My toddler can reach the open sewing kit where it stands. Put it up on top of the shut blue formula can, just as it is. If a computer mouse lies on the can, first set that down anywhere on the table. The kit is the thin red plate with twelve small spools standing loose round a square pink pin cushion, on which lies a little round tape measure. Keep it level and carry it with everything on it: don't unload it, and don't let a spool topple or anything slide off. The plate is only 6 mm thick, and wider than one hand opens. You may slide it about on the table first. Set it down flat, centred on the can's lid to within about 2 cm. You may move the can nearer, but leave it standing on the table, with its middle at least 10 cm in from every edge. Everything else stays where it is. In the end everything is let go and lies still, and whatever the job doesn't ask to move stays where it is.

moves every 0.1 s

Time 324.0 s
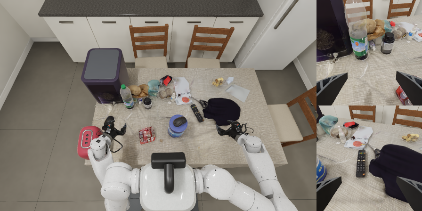C563 R612761346469559575593502536089e624694225 L433757347524557578596499471090e444747226

R495499501500496499500
R489498501500493498500
R478495503499485496500
R469493503498479495500
R465490506499475494500
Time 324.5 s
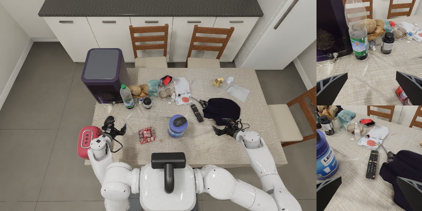C563 R602759347456562564581498558089e627692232 L433757347524557578596499471090e444747226

R463491505499473493500
R462491506499473493500
R461491506498473494500
R461492506498473493500
R461492506499473493500
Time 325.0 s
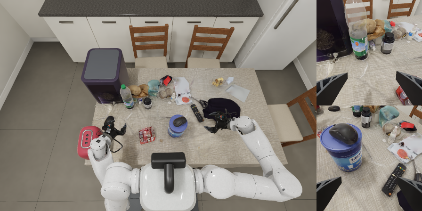C563 R582756349439571535544494590089e630687252 L433757347524557578596499471090e444747226

R460492506499472494500
R461494506499472493500
R461495507499473493500
R460495506499473493500
R461496506499472493500
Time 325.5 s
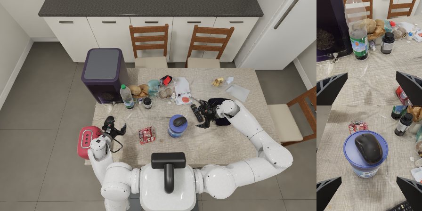C563 R562753351438579501495495600089e627681278 L433757347524557578596499471090e444747226

R461497506499472493500
R463499506499474494500
R465501504498476494500
R476502504499483496500
R483501503500489497500
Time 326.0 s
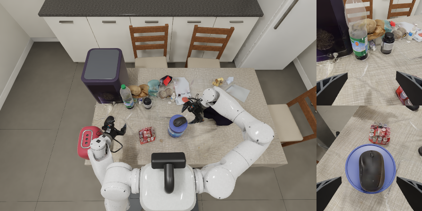C563 R547753353450584477457499590089e614677301 L433757347524557578596499471090e444747226

R493501501500495498500
R496500500
hold
hold
R498505499500500500491
R495509498500501500491
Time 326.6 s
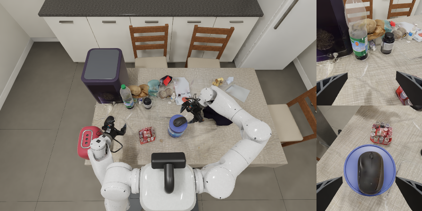C563 R545754354452584476455500589084e612677303 L433757347524557578596499471090e444747226

R490517496500501500495
R486523493499501500500
R486524492
R488522493499501500500
R491516495
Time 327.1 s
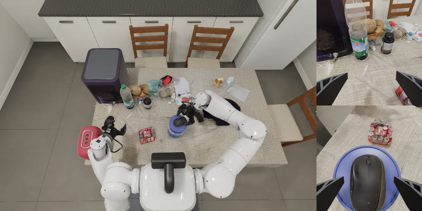C563 R539764352451584476457500590081e610680305 L433757347524557578596499471090e444747226

R494511495500501500500
R497505498
R499503498
hold
hold
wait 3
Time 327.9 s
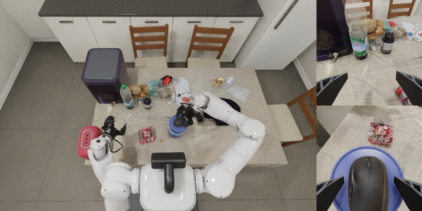C563 R538766351450584477457499590081e610681305 L433757347524557578596499471090e444747226

R500500499500500499460
R500500499500500499460
R500499500500500500460
R500499501500500500460
R500499501500500500460
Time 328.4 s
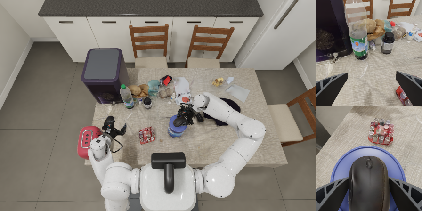C563 R538766351451584477457500590058e610681305 L433757347524557578596499471090e444747226

R500499501500500500460
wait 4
R498492497
R497485494
R488482478500507500490
R480483464500513500490
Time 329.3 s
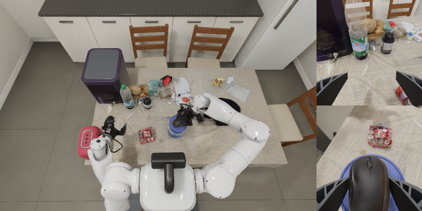C563 R534761346450584480464501593058e613679302 L433757347524557578596499471090e444747226

R473491448500517501490
R470498442501521501490
R470508437500521501490
R471515438499521501490
R478535452499517501490
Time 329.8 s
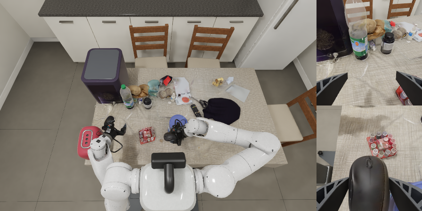C563 R519765321446584503503498600058e621684291 L433757347524557578596499471090e444747226

R484551464499513501490
R491563475498511500490
R494565481497508500490
R499566490498505499490
R500565492499503499490
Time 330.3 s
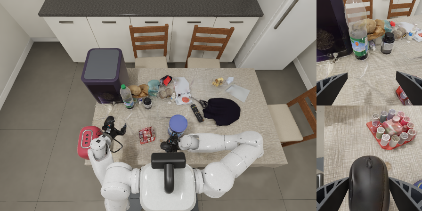C563 R515795313446583511519499598058e616699296 L433757347524557578596499471090e444747226

R500552495
R501539495
R500524499
R501516498
R500507499
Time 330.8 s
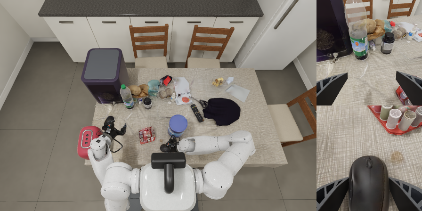C563 R515810312447584511520500598058e611706299 L433757347524557578596499471090e444747226

R501503499
hold
hold
R500501499500500500533 L503504499499503501500
R500501499500500500533 L506507497498506502500
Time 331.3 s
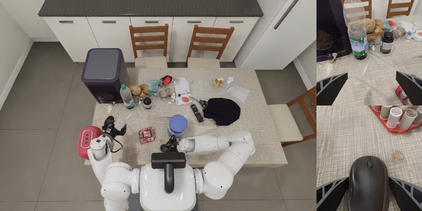C563 R515810311447584511520500598072e611707299 L434758347525558577595500469090e442746226

R500500499500500500528 L513516494496513504500
R500500500500500500509 L518523492495518506500
R501492499 L519529490493521507500
R502484499 L521532488492523507500
R492471502500497496500 L520533488492524508500
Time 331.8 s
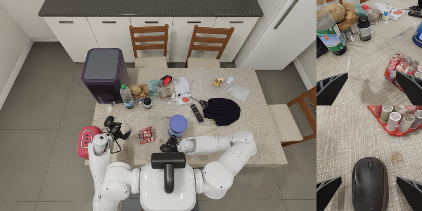C563 R515807311448585510520500598089e610705300 L444770342543568559578505438090e428742227

R482462505500494493500 L519533489493524508500
R457467514500488490500 L518532490493523508500
R445482519500485485500 L518533489493523508500
R446490536501482485500 L518533489493524508500
R458495547501480485500e415466543 L517533490493524508500
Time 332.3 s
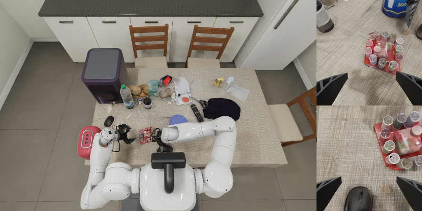C563 R497797321469595497495502600089e588700318 L454787335551580529545504411090e414737237

R484502558503484488500e436460528 L514531492494522507500e473487533
R502506555504487493500 L512528493494520507500e477487533
R513508541502492495500 L506521495496514506500
R508504527501495497500 L505513498498509503500
R504502513 L502506499499505501500
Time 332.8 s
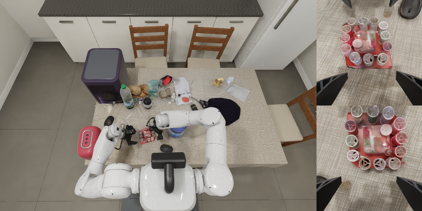C563 R497799340479598495478500597089e570689325 L459798332550586510519500402090e407734249

R501500505 Le494495505
Le494495503
hold
hold
hold
Le490490504
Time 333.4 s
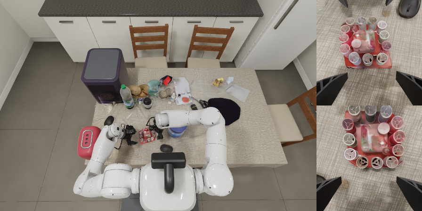C563 R497799341479598495477500597089e570689326 L459798332550586509518500402090e405732250

Le480479509
L498501499e476473512
L498501499e477471513
L498501499e477468515
L497501499e477464518
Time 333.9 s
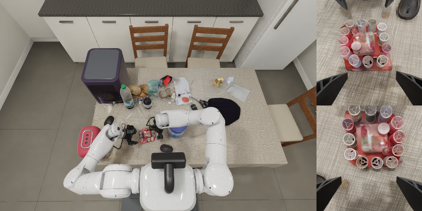C563 R497799341479598495477500597089e570689326 L460798332550586509517500401090e397722256

L495501499e478461520
L494501499e480459521
L493501499e482458522
L492501499499497501500e485458523
L492501499499497501500e486455526
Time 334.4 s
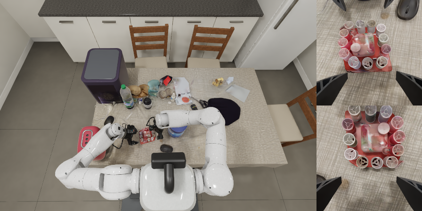C563 R497799341480598495477500597089e570689326 L461798332550586508515501401090e391711263

L492502499499497501500e488450530
L490502499499496501500e489443535
L487502498499495501500e490435540
L483503498499494501500e492427545
L480503498499493502500e493426545
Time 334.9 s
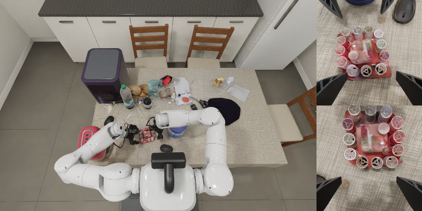C563 R497799341480598495477500597089e570689326 L465798332551586507511501401090e390706269

L477503498499492502500e494429540
L475504498498491502500e494432536
L473504498498490502500e495436532
L470504499498489502500e495439528
L468504499498489503500e495442524
